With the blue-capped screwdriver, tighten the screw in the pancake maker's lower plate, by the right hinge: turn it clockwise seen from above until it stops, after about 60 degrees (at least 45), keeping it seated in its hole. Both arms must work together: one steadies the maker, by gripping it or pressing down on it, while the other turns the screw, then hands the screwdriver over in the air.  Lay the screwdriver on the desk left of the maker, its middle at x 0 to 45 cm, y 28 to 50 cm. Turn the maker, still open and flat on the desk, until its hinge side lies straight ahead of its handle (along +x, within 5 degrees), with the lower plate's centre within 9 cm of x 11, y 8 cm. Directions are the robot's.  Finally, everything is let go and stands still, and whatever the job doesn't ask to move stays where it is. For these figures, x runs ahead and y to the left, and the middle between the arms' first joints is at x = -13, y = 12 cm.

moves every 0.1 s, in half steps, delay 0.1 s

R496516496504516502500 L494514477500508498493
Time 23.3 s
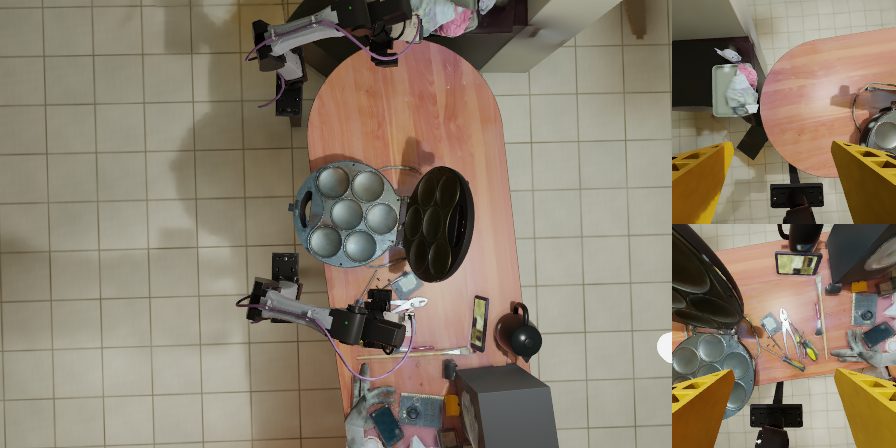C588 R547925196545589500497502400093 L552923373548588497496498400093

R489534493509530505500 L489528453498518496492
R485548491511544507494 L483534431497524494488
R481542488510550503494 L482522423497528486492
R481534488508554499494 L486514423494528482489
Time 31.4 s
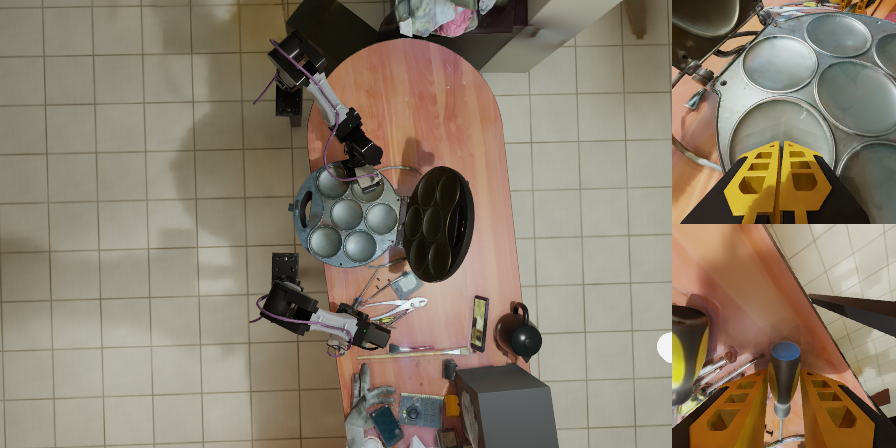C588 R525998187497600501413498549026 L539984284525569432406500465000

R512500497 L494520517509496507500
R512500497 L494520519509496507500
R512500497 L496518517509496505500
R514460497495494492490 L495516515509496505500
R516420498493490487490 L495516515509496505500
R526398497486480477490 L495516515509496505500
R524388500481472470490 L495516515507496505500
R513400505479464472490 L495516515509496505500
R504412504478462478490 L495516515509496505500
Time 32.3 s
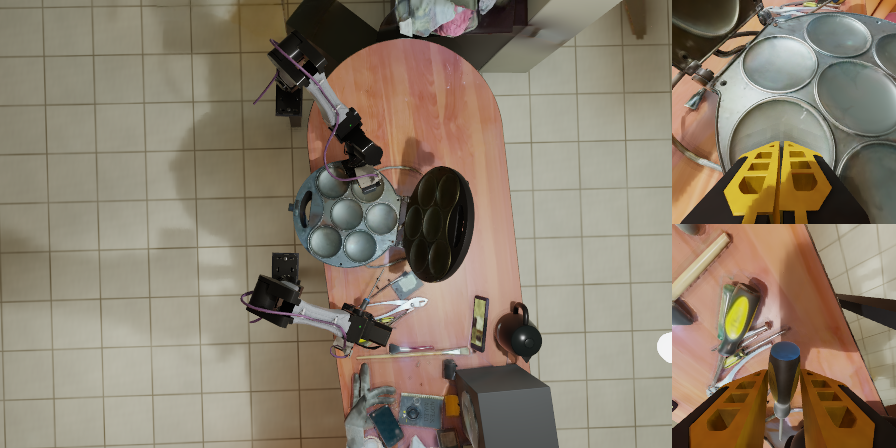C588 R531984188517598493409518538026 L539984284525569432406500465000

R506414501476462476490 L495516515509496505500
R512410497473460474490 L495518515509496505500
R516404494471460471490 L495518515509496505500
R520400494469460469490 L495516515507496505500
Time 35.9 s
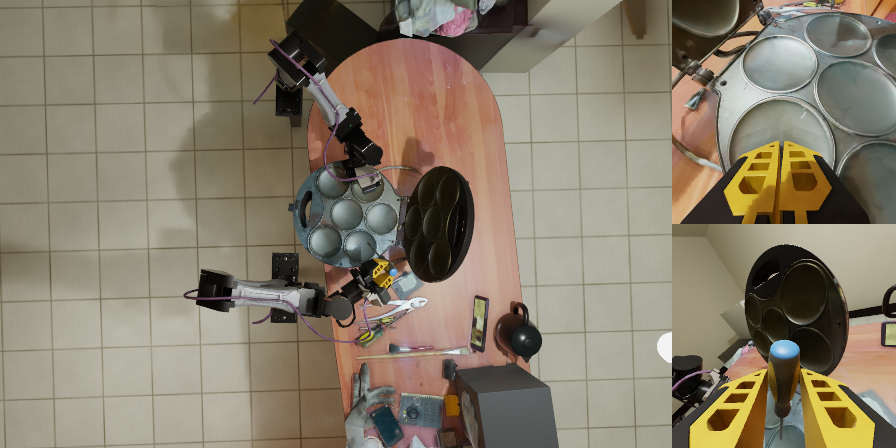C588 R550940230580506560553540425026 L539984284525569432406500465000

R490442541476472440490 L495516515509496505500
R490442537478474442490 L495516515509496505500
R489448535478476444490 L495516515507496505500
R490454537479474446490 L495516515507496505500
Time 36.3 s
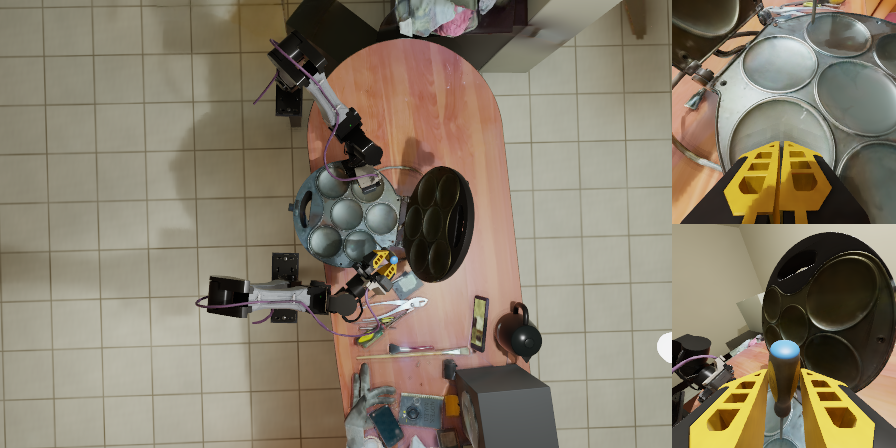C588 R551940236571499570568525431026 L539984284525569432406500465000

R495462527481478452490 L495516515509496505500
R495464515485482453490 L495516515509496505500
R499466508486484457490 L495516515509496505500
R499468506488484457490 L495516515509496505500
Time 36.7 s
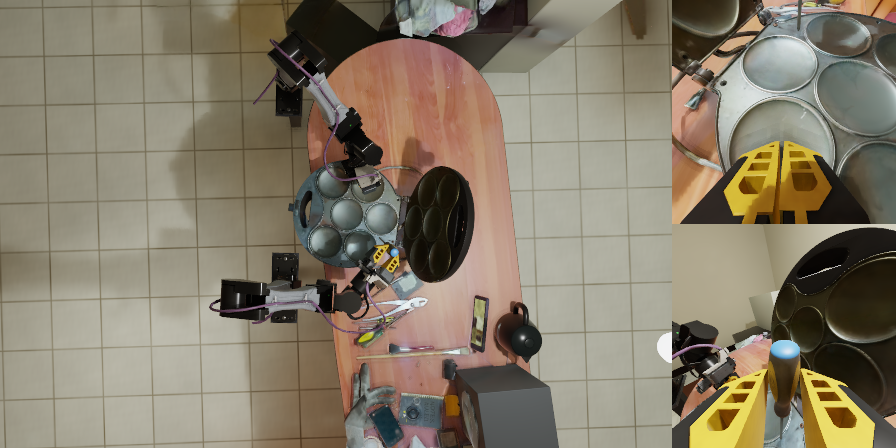C588 R552941240563497577577516438026 L539984284525569432406500465000

R500468502488486459490 L495516515509496505500
R502468500488488459490 L496518517509496505500
R500466496489492465490 L495516515507496505500
R501466494491498471490 L495518515509496505500
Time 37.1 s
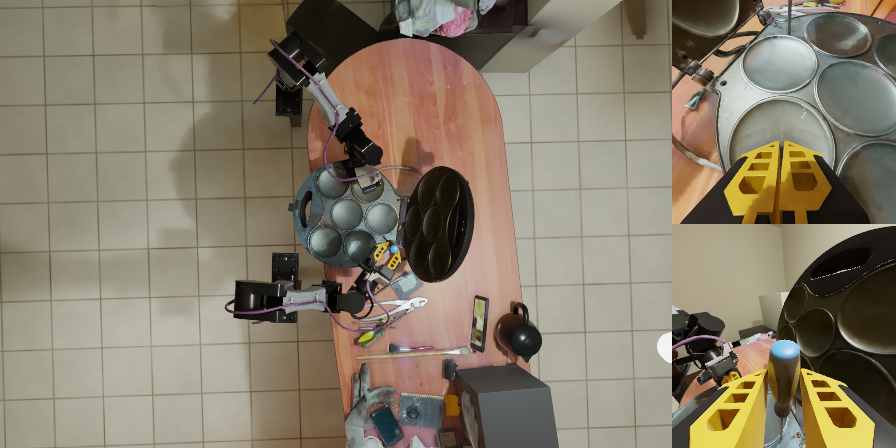C588 R552942242556494583583507444026 L539984284525569432406500465000

R503468492491500475490 L495516515509496505500
R505468489494502477490 L495516515509496505500
R505468489494502478490 L495516515507496505500
R507468489494504478490 L495516515509496505500
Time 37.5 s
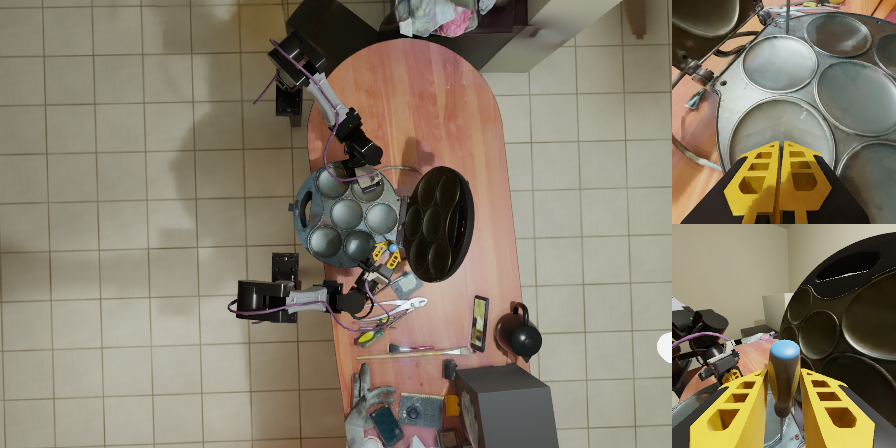C588 R552942241555493583583504445026 L539984284525569432406500465000

R505468493496502480490 L495516515509496505500
R504472496496502484490 L495518515509496505500
R502480498499500490490 L495516515509496505500
R500490498 L496516517509496505500
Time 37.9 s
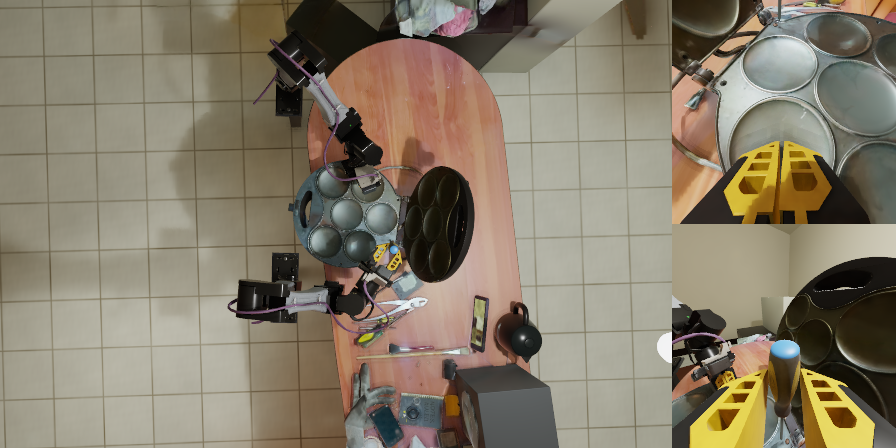C588 R553938240556491583583497444026 L539984284525569432406500465000

R498494500 L495516515509496505500
L495516515509496505500
L495516515509496505500
L495516515509496505500
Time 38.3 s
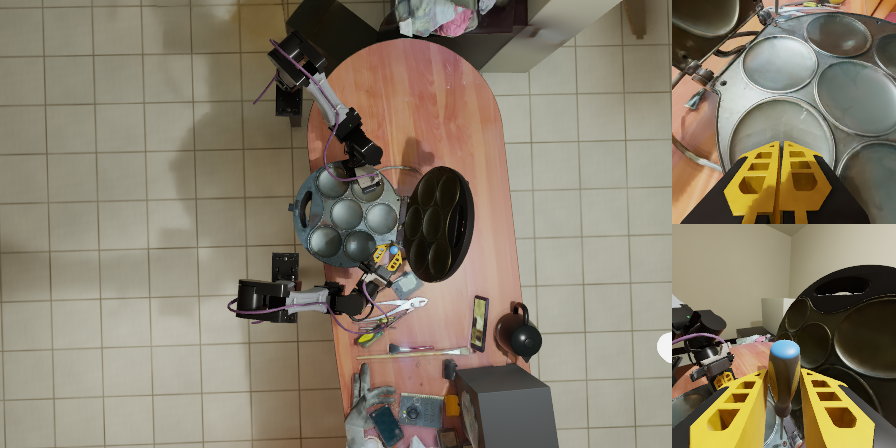C588 R553938240555490583583496444026 L539984284525569432406500465000

R500500496500502496490 L496520517509496505500
R497502492499502492490 L494524519507496505500
R497504494499502492490 L494524519509496505500
R498510496 L494524519509496505500
R498516500 L494524519509496505500
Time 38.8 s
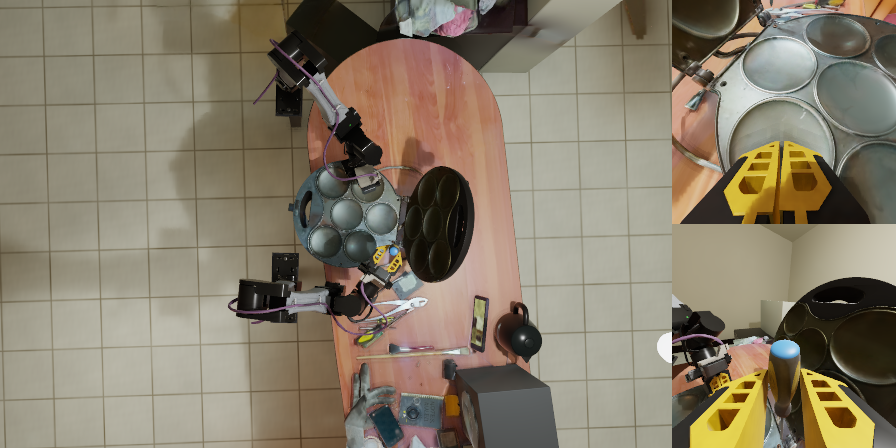C588 R552936240555488583582490444026 L539984284526568432406500465000

R498518500 L494524519509496507500
R498520500501500508490 L494524519509496507500
R500522500501500508490 L494524521511496507500
R500522500501500508490 L494524521511496507500
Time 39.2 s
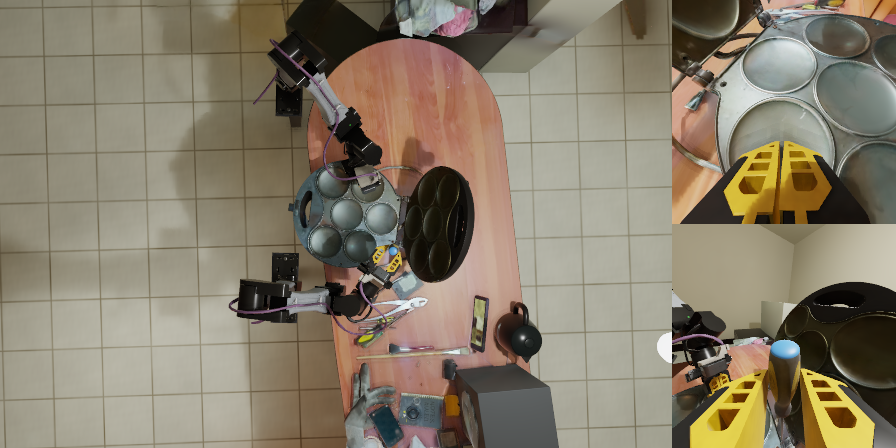C588 R552935240555487583582489444026 L539984284526568431406500465000

R498520500501500508490 L494524521511496507500
R496514500 L494524519511496507500
R498506500 L494524521511496507500
L494524521511496507500
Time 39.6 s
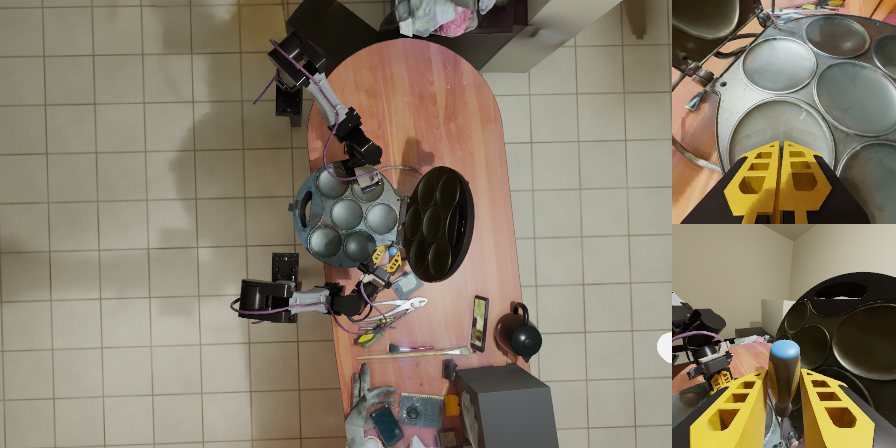C588 R552938240555488583582492444026 L539984284526568431406500465000

L494524521511496507500
L494524521511496507500
R500504500 L494524521511496507500
R500504500 L494524521511496507500
R502508500500500504490 L494524521511496507500
R506512499501500506490 L494524521511496507500
R508514499501500506490 L494524521511496507500
R510518499501500508490 L494524521511496507500
R508516497501500506490 L494524521511496507500
R508512499501500506490 L494524521511496507500
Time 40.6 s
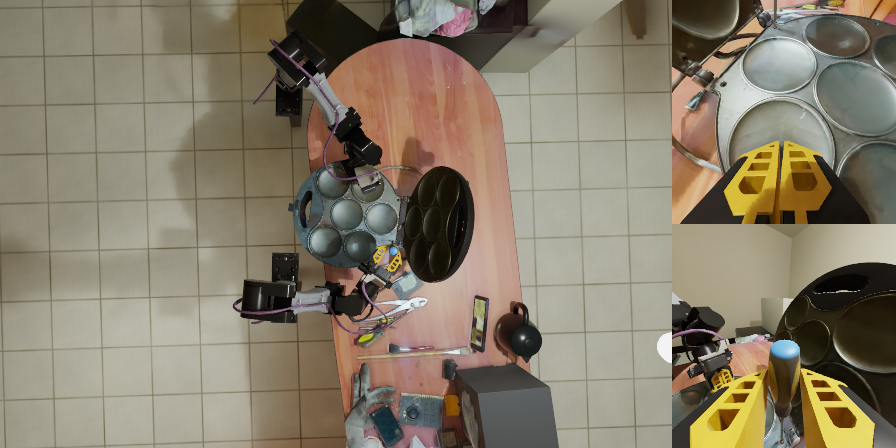C588 R553940240555490583583495444026 L539984284526568431406500465000

R506508499 L494524519511496507500
R504506500 L494524519511496507500
R504506500 L494524521511496507500
R504506500 L494524521511496507500
R504504500 L494524521511496507500
R504504500 L494524519511496507500
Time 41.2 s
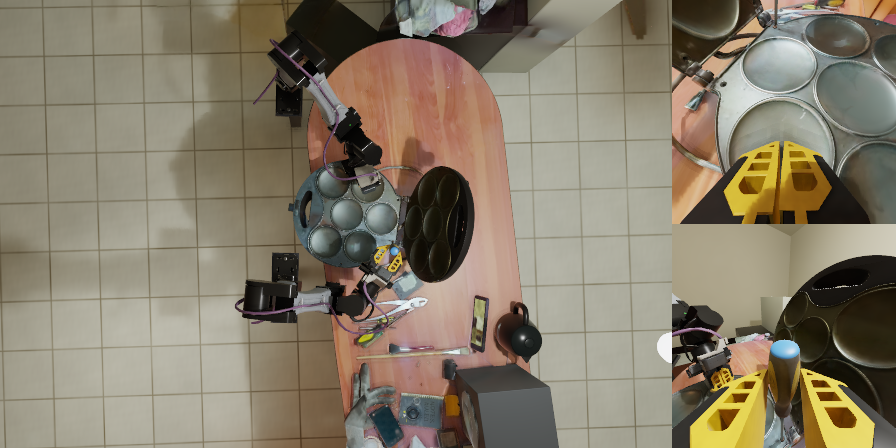C588 R553941240556490583583496444026 L539984284526568431406500465000

R504504500 L494524521511496507500
R504504500 L494524521511496507500
R504504500 L494524521511496507500
R504504500 L494524521511496507500
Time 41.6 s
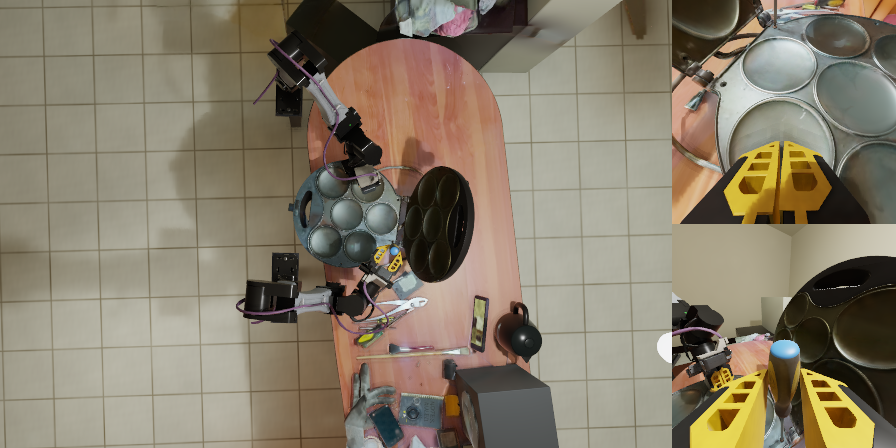C588 R553941240555490583583495444026 L539984284526568431406500465000

R504504500 L494524519511496507500
R504504500 L494524521511496507500
R504504498 L494524521511496507500
R504504500 L494524521511496507500
R502504500 L494524521511496507500
R502504500 L494524521511496507500
L494524521511496507500
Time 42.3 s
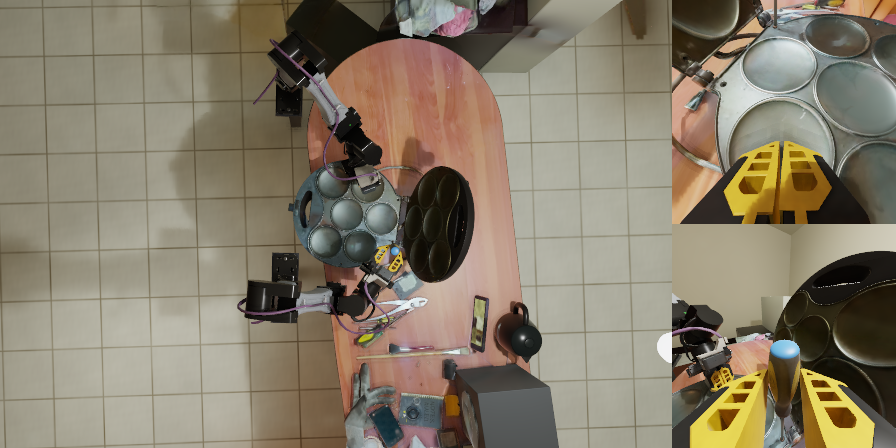C588 R554941240555491583583496444026 L539984284526568431406500465000

L494524521511496507500
L494524521511496507500
L494524521511496507500
L494524521511496507500
L494524521511496507500
L494524521511496507500
R500500500 L494524521511496507500
R502502500 L494524521511496507500
R502504500500502500490 L494524521511496507500
R504508500 L494524521511496507500
R502508502498514502490 L494524519511496507500
R502508502498526504490 L494524521511496507500
R502508502498536502490 L494524521511496507500
R500510502498540504490 L494524521511496507500
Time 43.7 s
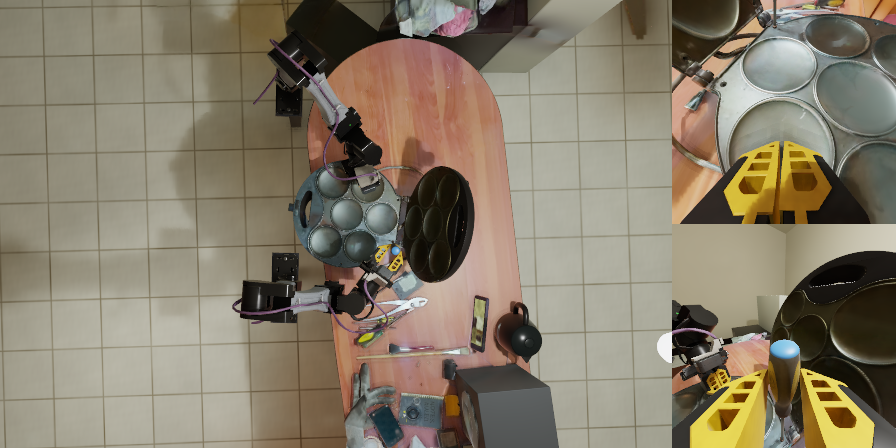C588 R554941240562492578578496438026 L539984284526568431406500465000

R504512502498542504490 L494524521511496507500
R506512497499544506490 L494524521511496507500
R508512495501544506490 L494524519511496507500
R508512495501546506490 L494524519511496507500
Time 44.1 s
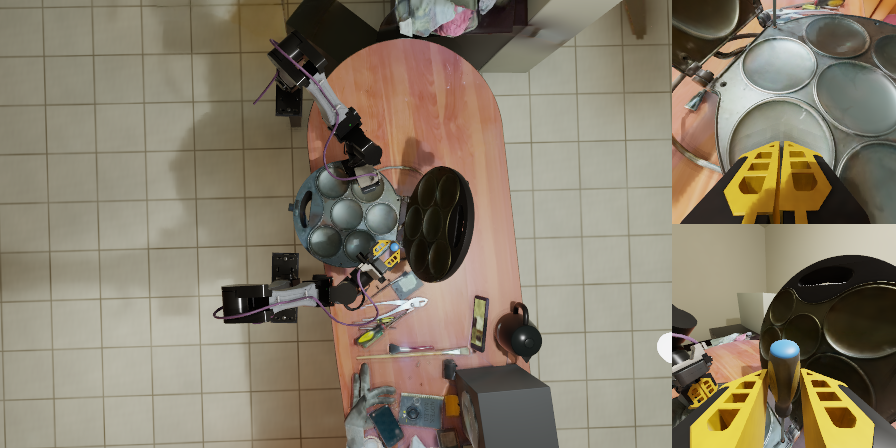C588 R554941242575494565565495424026 L539984284526568431406500465000

R509512493501546506490 L494524521511496507500
R509512491501546506490 L494524521511496507500
R509512487501548508490 L494524519511496507500
R509512485501548508490 L494524521511496507500
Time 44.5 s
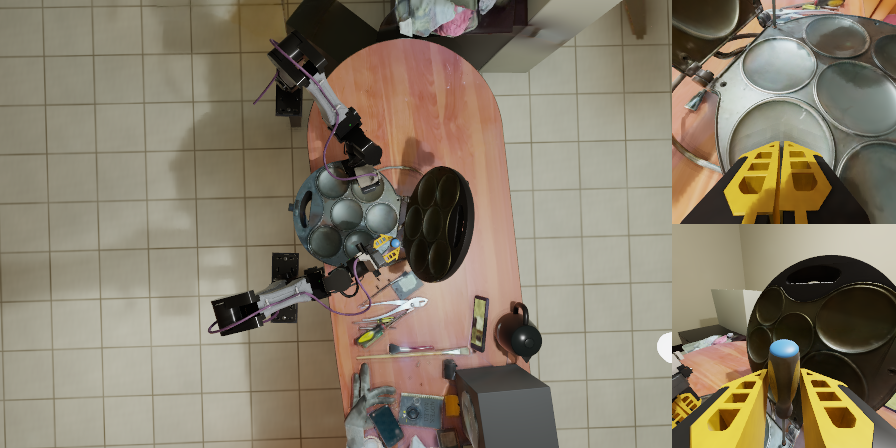C588 R554941244586495550550495413026 L539984284526568431406500465000

R510512483501548508490 L494524521511496507500
R512512483503548510490 L494524521511496507500
R512512483501548510490 L494524519511496507500
R514508483503550508490 L494524519511496507500
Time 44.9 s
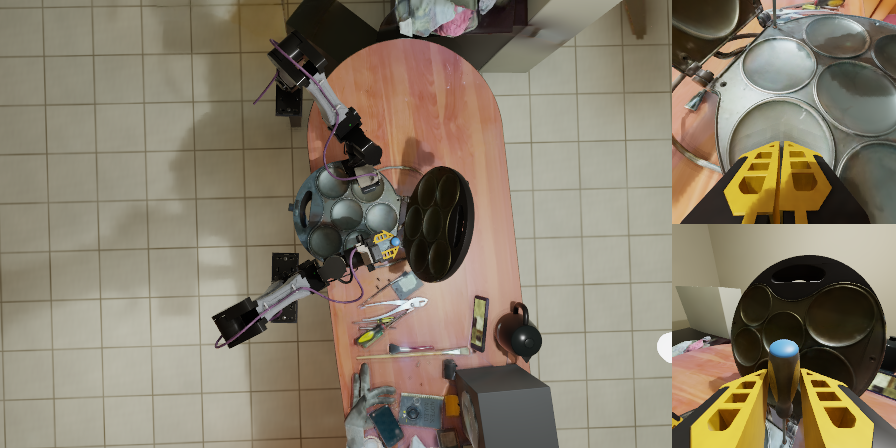C588 R554941244595496532532495405026 L539984284526568431406500465000

R514506483503550508490 L494524521511496507500
R512506481503550508490 L494524521511496507500
R512506479505550506490 L494524521511496507500
R510506477505550506490 L494524521511496507500
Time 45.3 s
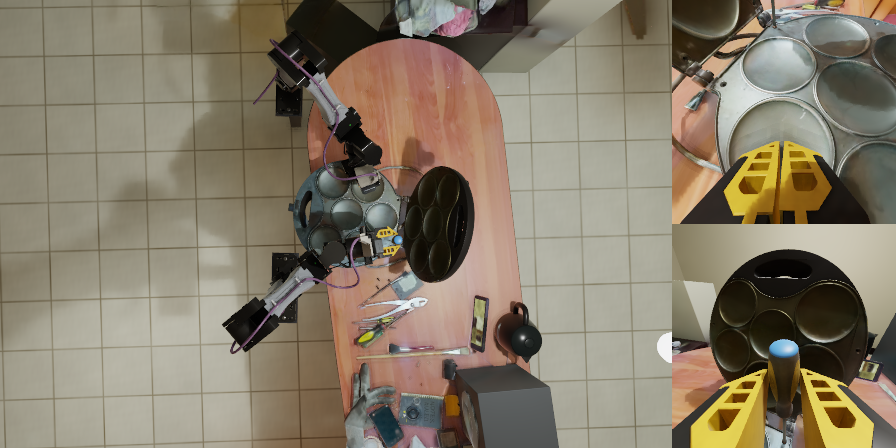C588 R556941245599500513513495401026 L539984284526568431406500465000

R510506475505550506490 L494524521511496507500
R508506475507550505490 L494524521511496507500
R505512473505550506490 L494524521511496507500
R504512476505550506490 L494524521511496507500
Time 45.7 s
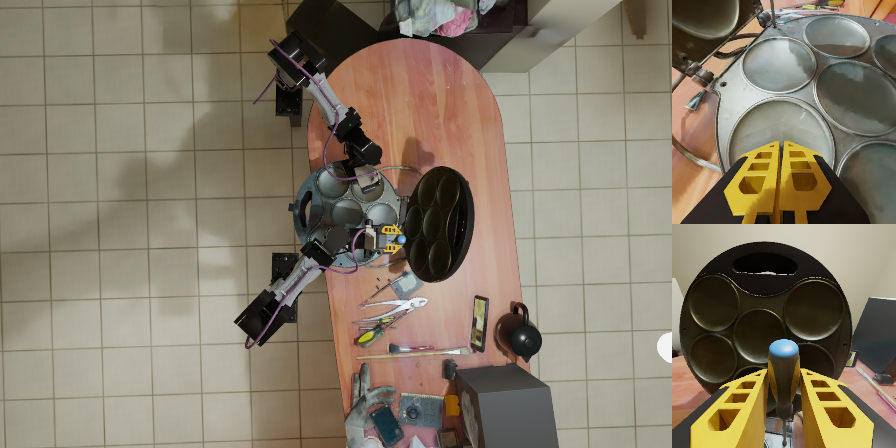C588 R558941245600502493493495400026 L539984284526568431406500465000

R504512476505550506490 L494524521511496507500
R502510476505550506490 L494524521511496507500
R500510478504538504490 L494524521511496507500
R496512478502526504490 L494524521511496507500
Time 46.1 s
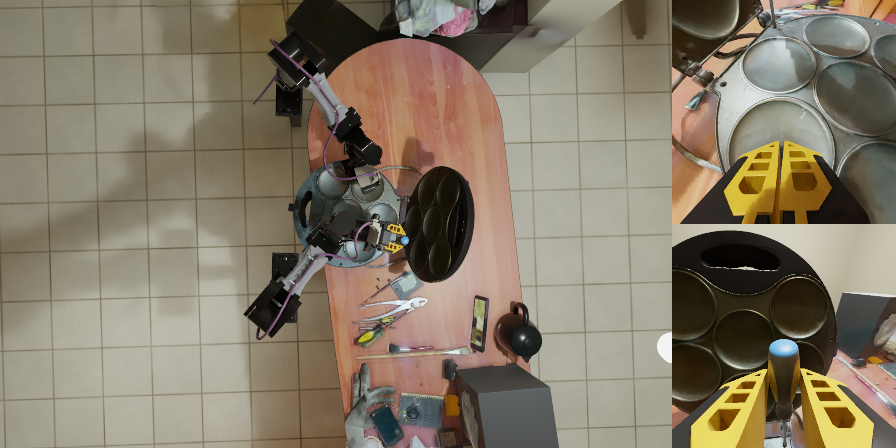C588 R559941244596505474474496404025 L539984284526568431406500465000

R492512481502516502490 L494524521511496507500
R495510486502512502490 L494524521511496507500
R495510488500510502490 L494524519511496507500
R495510490498508502490 L494524521511496507500
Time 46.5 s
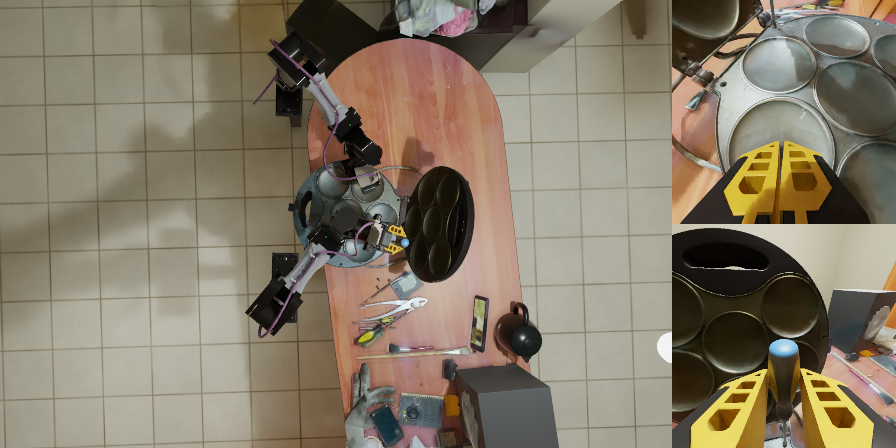C588 R559941242595505469469499405025 L539984284526568431406500465000

R495510492496506502490 L494524521511496507500
R497510494496504502490 L494524521511496507500
R498510496494504503490 L494524521511496507500
R498508498494502503490 L494524521511496507500
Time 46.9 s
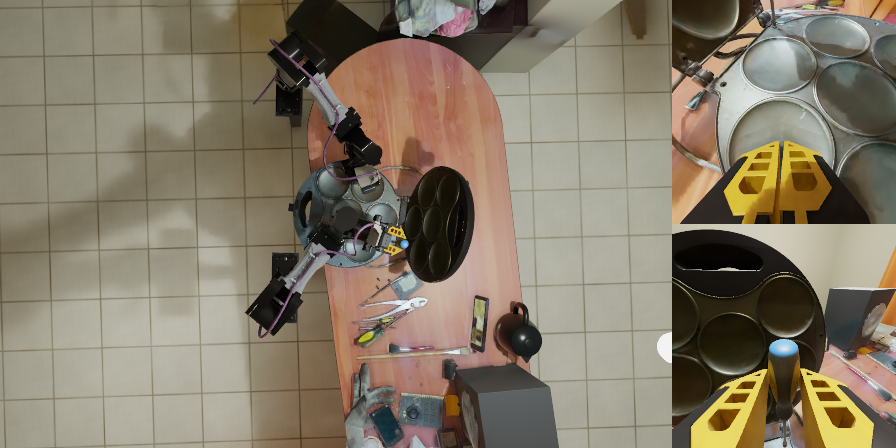C588 R559941242594505468467501405025 L539984284526568431406500465000

R498508498494502503490 L494524521511496507500
R498508498494500503490 L494524521511496507500
R498508498494500503490 L494524519511496507500
R500508498496508502490 L494524519511496507500
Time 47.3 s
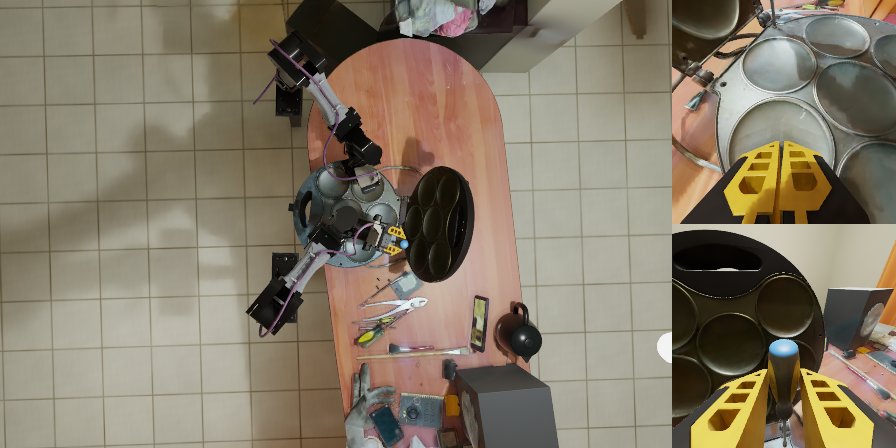C588 R559941242594505467467501406025 L539984284526568431406500465000

R500508496498514502490 L494524521511496507500
R500508496500520502490 L494524521511496507500
R499510494502522502490 L494524521511496507500
R497510494502516500490 L494524519511496507500
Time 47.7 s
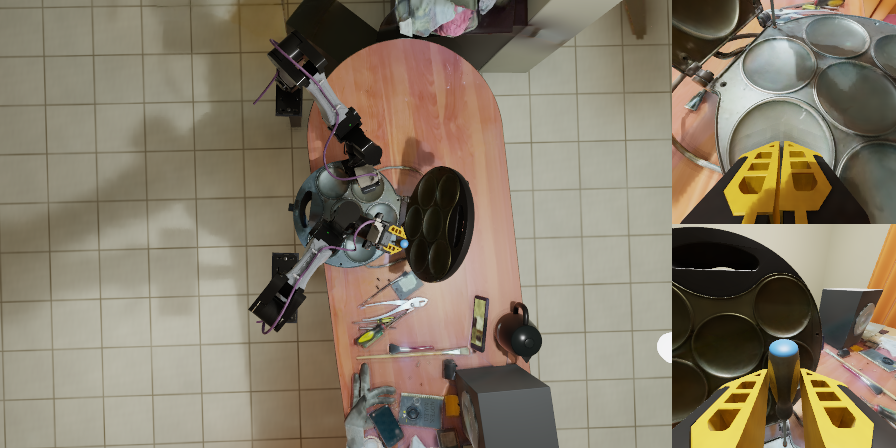C588 R559941242591505459459500409025 L539984284526568431406500465000

R497510494502510500490 L494524519511496507500
R500510496 L494524521511496507500
R500510498 L494524521511496507500
R502510500 L494524521511496507500
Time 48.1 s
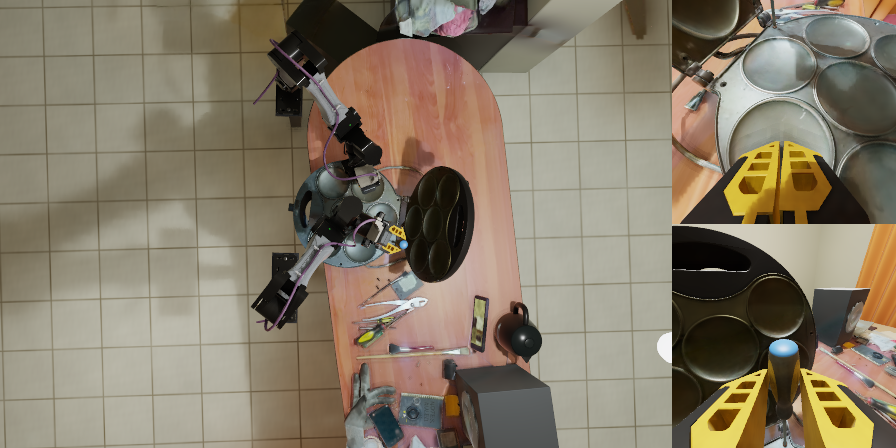C588 R558941241589504455455501411025 L539984284526568431406500465000

R502510500 L494524521511496507500
R502510500 L494524519511496507500
R502510500 L494524519511496507500
R502506502500484502490 L494524521511496507500
R504504504500470504490 L494524521511496507500
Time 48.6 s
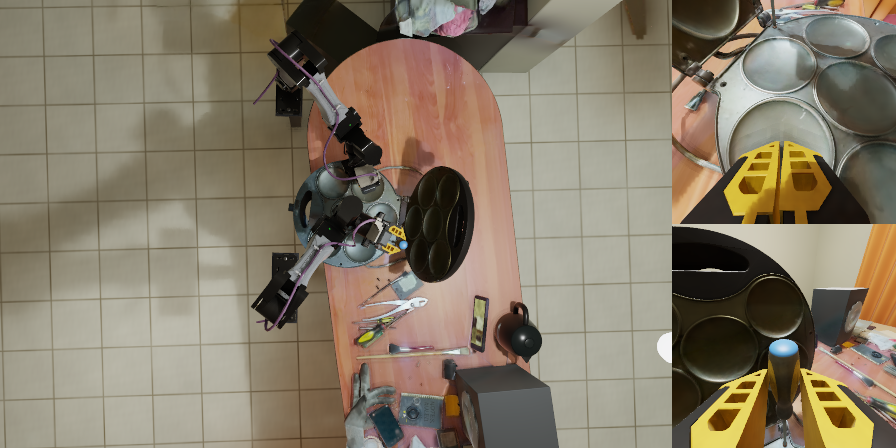C588 R558941241590504456456502410025 L539984284526568431406500465000

R503504506498458504490 L494524521511496507500
R505502512496450504490 L494524521511496507500
R505498514496460502490 L494524521511496507500
R505492512494472501490 L494524521511496507500
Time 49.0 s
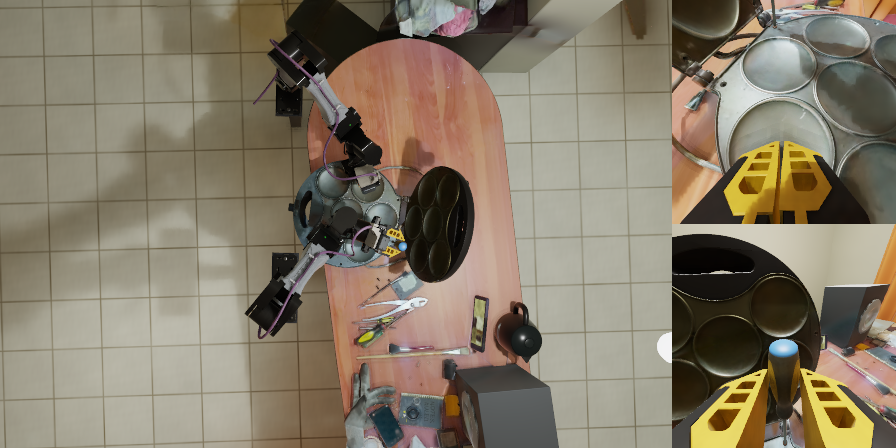C588 R558941241595505469469504405025 L539984284526568431406500465000

R505488508496482498490 L494524521511496507500
R502482502500486496490 L494524521511496507500
R498474496505488493490 L494524519511496507500
R495464492509490491490 L494524521511496507500
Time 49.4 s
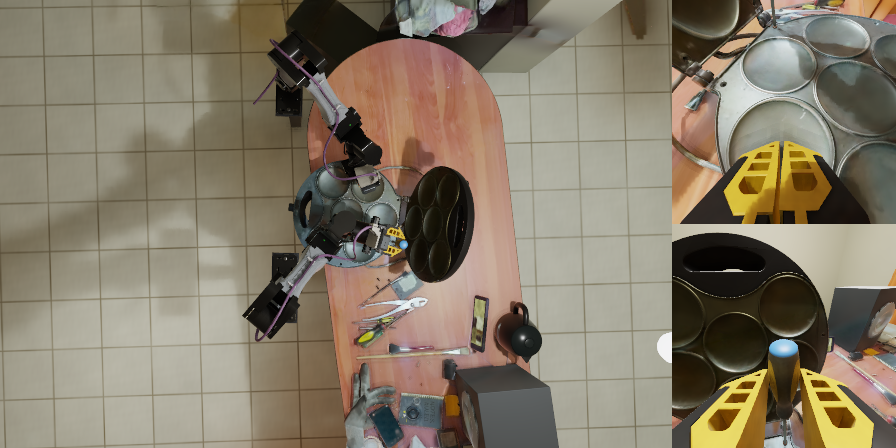C588 R558941242596505473473502404025 L539984284526568431406500465000

R493454489511492489490 L494524519511496507500
R490442485515494485490 L494524519511496507500
R488434481518496482490 L494524519511496507500
R486428477520498480490 L494524519511496507500
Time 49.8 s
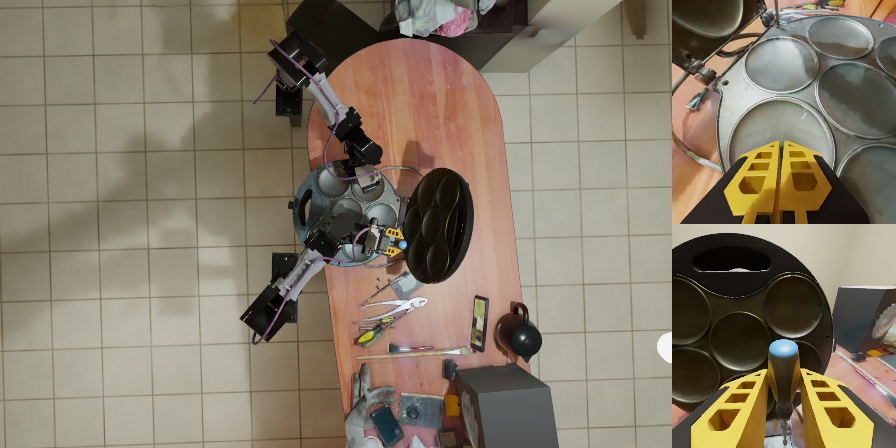C588 R557940241597506476476502403025 L539984284526568431406500465000

R469424489518484482490 L490496523511496507500
R455426510520466482490 L491468529511496507500
R457436532521450484490 L489440531507498505514
R467446555519440486490 L492416525502500502506
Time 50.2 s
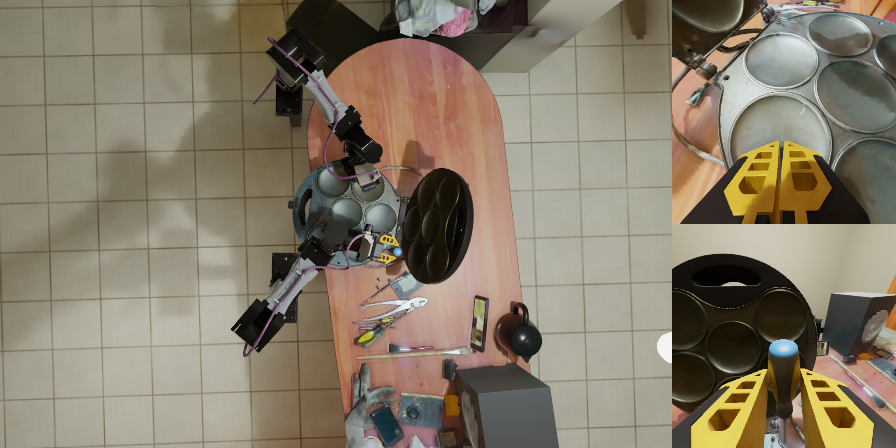C588 R552935237598504479479502402025 L537983288523572434407498464003

R477458571517434488490 L497404508490504497505
R476462579515430488490 L501392490475510490500
R472456581519426488490 L503386474462516484508
R468448582521426488490 L504382463456520480506
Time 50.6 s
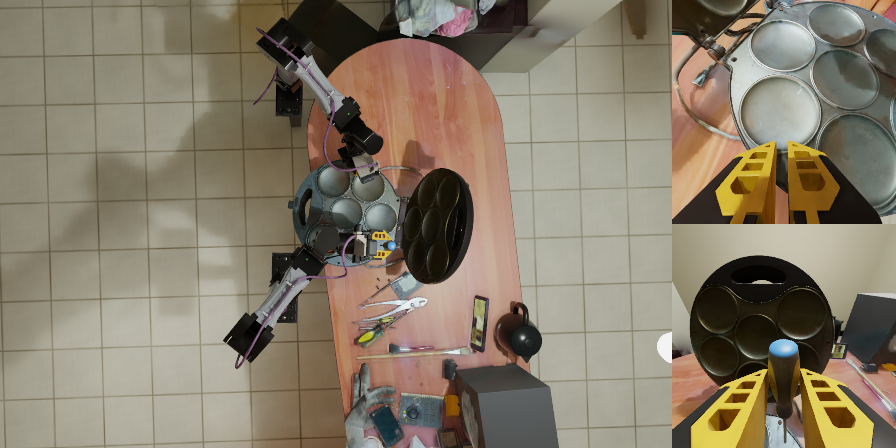C588 R549937243600508502502498400025 L535978293521573435407494463009

R468442580523426486490 L502384460454524478509
R465442578523428486490 L500386458452524479506
R465442574523428486490 L498386458449524477509
R461436574523426486490 L498382460447526475506
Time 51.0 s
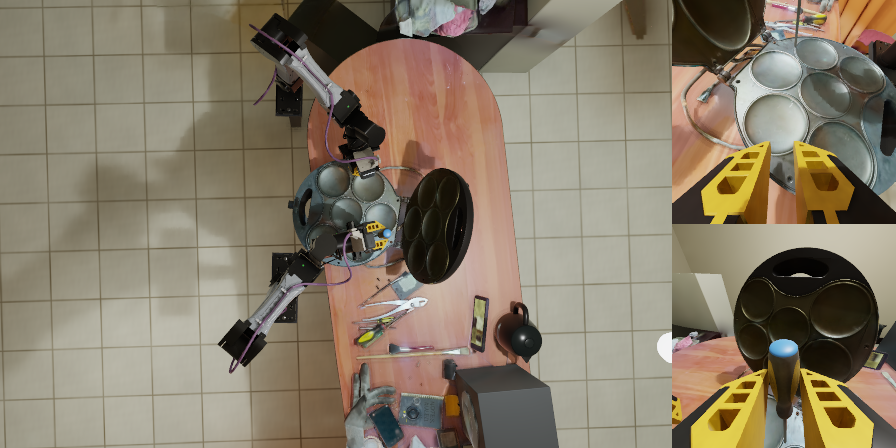C588 R546939251595512528528497404025 L534972292517564425405489470021

R457430575525426486490 L498378460445526473508
R451426577525426484490 L500374462445524471506
R449420577526424483490 L496374462445526471509
R447412576526424481490 L494372464445524471506
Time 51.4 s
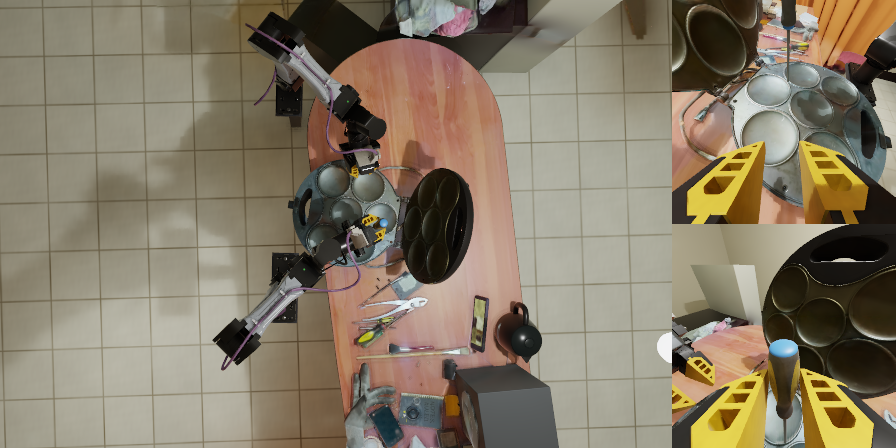C588 R544942258584518551552499414025 L534966290512552415403487478032

R447406574528426479490 L493372467445524471509
R441404578526424481490 L491370469445524473506
R443404578526426481490 L491372473447522473509
R449396569526432479490 L491376475451520475506
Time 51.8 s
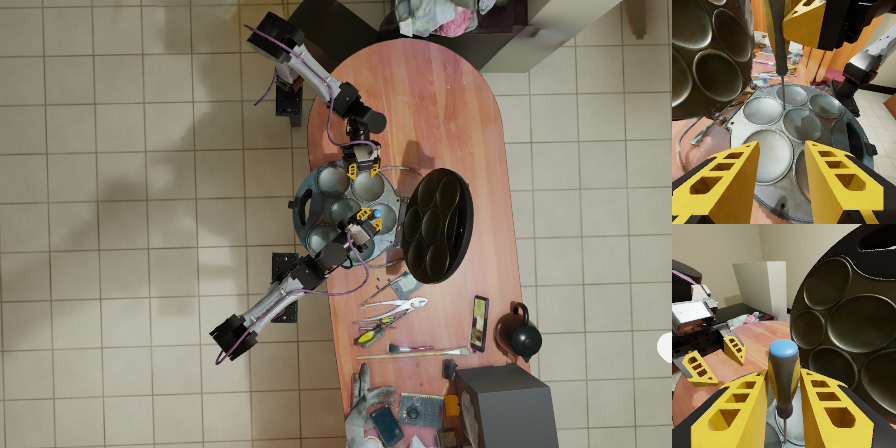C588 R540943264569521569570501429025 L533958287508537407402488487043

R448390563530436479490 L490386479455518474500
R449388555532446477490 L492398483464516477500
R447386553534446479490 L492406485466514477506
R445386554534446481490 L493410487468514479506
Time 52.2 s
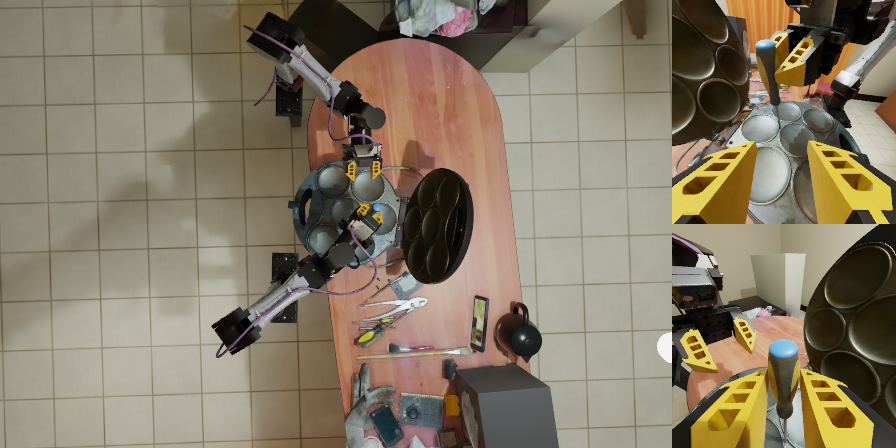C588 R540944267561523576578499437025 L533953286505526404401490492049

R445386556537444484490 L491412487468514479500
R441386558537442484490 L491416487470512481500
R440384560537442484490 L491420487470512481500
R439384556539446484490 L493428489474510482500
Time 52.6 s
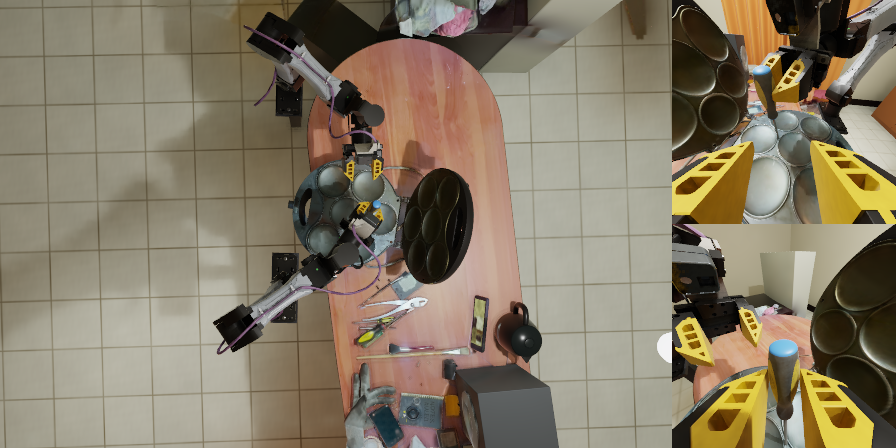C588 R540945269555525580582499443026 L532949285503519402400491496051

R439382550539450486490 L495434490478510482500
R440382546541454486490 L495440492482508484500
R442382544541456486490 L495446492485508485500
R442382544541456488490 L495446492485508485500
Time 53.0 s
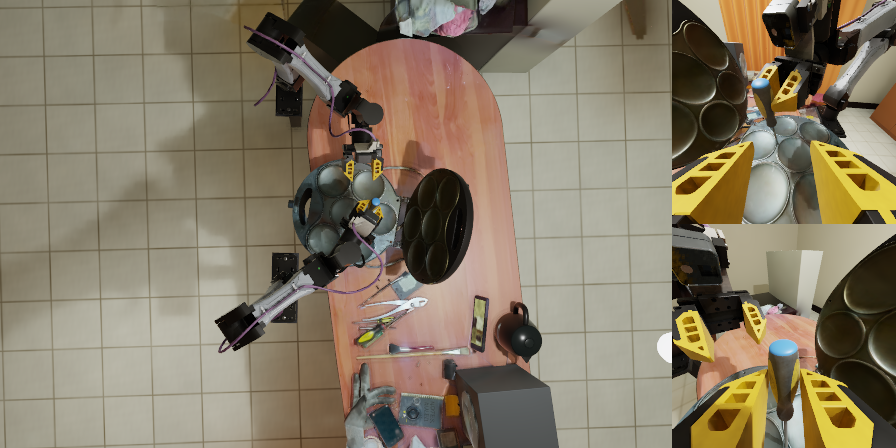C588 R540945270553525581584498446025 L532947285501516401400492497051

R444382544541456488490 L497446492485506485500
R444382544541456488490 L499448492485506485500
R444382544541458488490 L501454492486504485500
R444382544541458488490 L501462494491502489500
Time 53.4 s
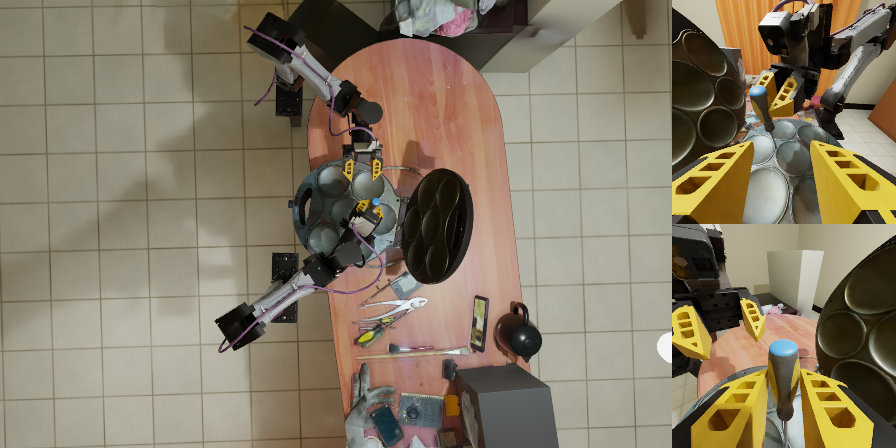C588 R540945270553525581584498446025 L532944285499512401400494500051

R444382544541458488490 L502472496493500491500
R444382544541458488490 L500484498
R444382544541458488490 L500494498
R444382544541458488490
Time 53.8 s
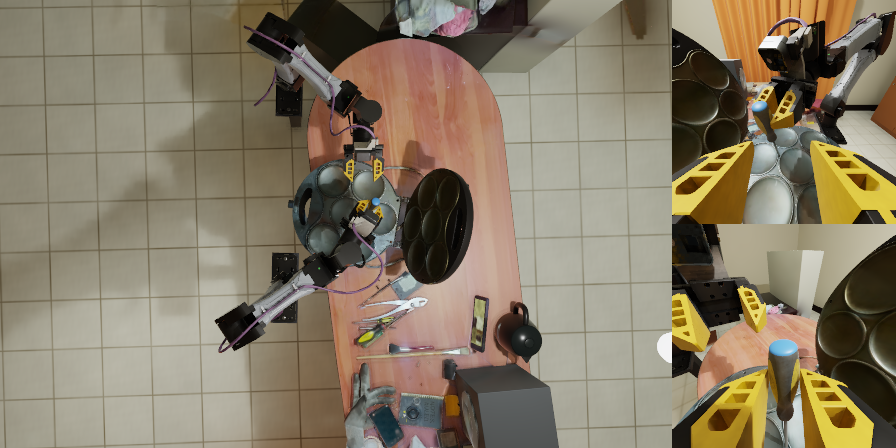C588 R540945270553525581584498446025 L532941284499509400400498500051

R444382544541458488490
R444382544541458488490
R444382544541458488490 L508518481
R444382544541458488490 L516538460
R444382544541458488490 L524556441502498502495
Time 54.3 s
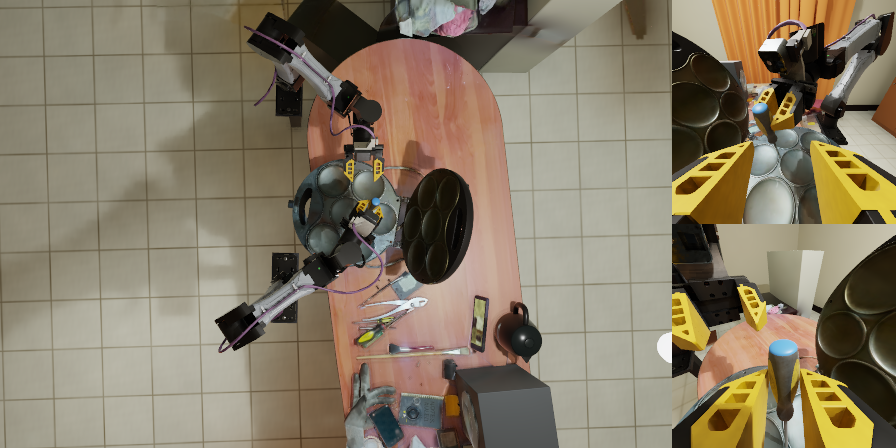C588 R540945270552525581584498446025 L532941283498508400400499502051

R444382544541458488490 L528564435502496502495
R444382544541458488490 L526540453500494498500
R444382544541458488490 L526528461498492496500
R444382544541458488490 L525522465498492496500
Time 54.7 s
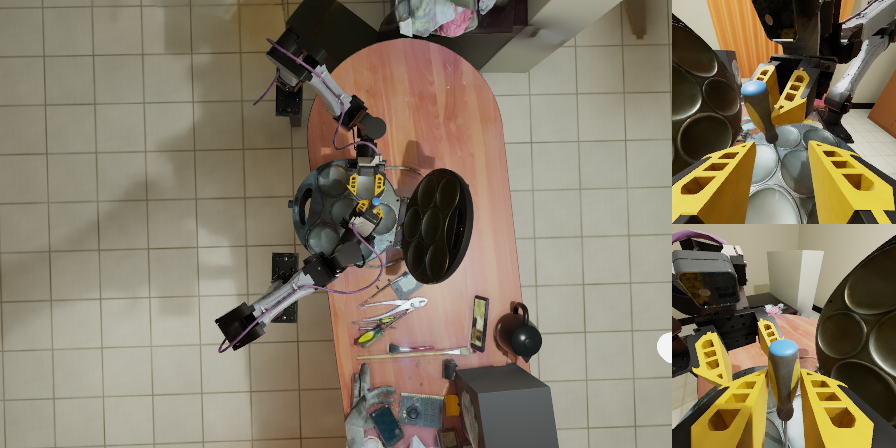C588 R540945270552525581584498446025 L535950275497510401400497503047

R444382544541458488490 L523528464500494498500
R444382544541458488490 L517534468
R444382544541458488490 L514530475
R444382544541458488490 L512524477
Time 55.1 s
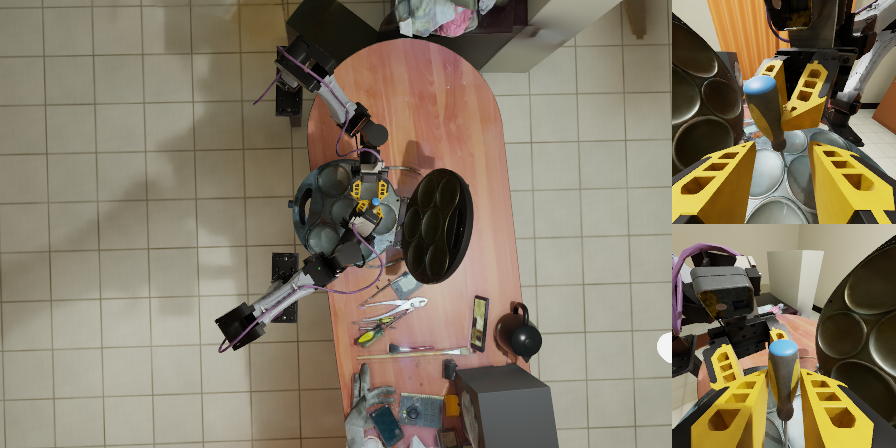C588 R540945270552525581584498446025 L537953270497509400400499503047

R444382544541458488490 L510520477
R444382544541458488490 L510520475502494502500
R444382544541458488490 L508522475502494502500
R444382544541458488490 L508526475502494504500
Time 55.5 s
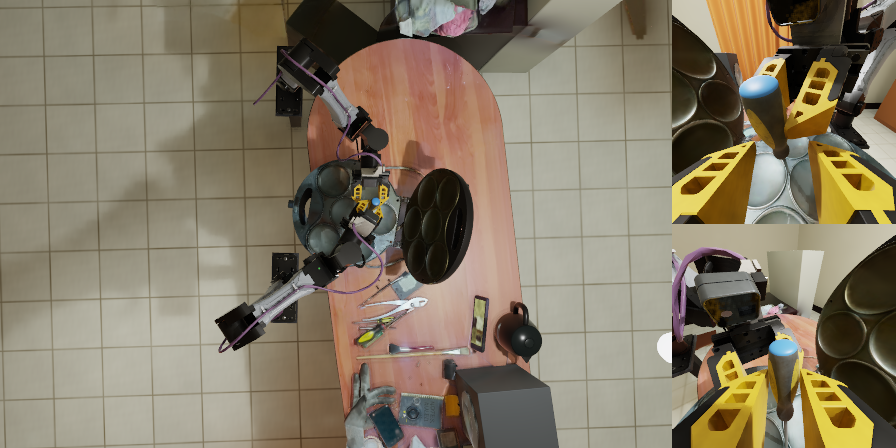C588 R540945270552525581584498446025 L537953267497508400400500503047

R444382544541458488490 L508526481504494504500
R444382544541458488490 L509522487504494504500
R444382544541458488490 L507520491504494502500
R444382544541458488490 L505522493504494504460
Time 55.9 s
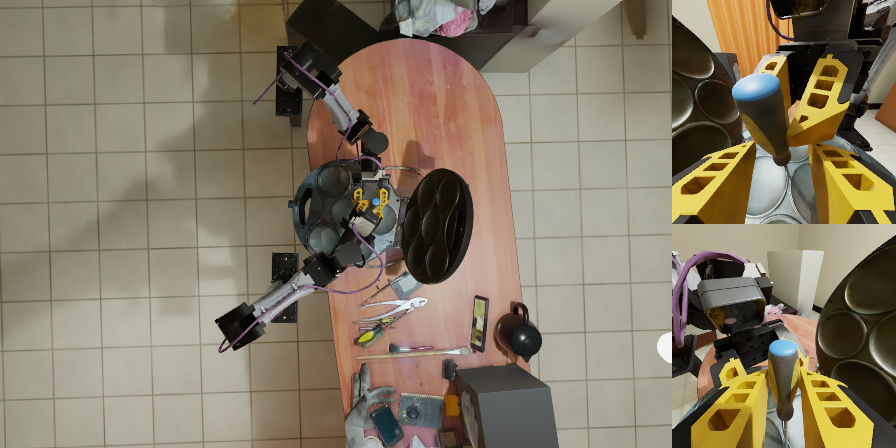C588 R540945270552525581584498446025 L538953266497508400400500503047

R444382544541458488490 L505524493504496504460
R444382544541458488490 L503524494504496504475
R444382542541458488490 L497522494504498504479
R444382542541458488490 L499522494504498504480
